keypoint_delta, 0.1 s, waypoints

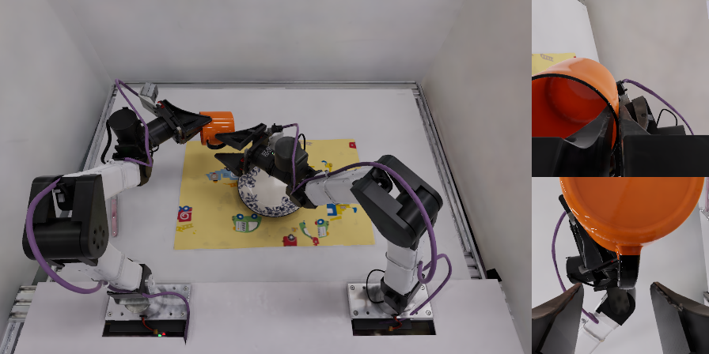R -109 634 445, -82 2 57, -12 97 -21, 60. L -151 611 509, 76 1 65, 19 -96 -21, 5. Camera 851, 0 87 49, 100 0 0

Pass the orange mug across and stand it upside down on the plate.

R486505504503504502503495504 L501500500498506502500496500
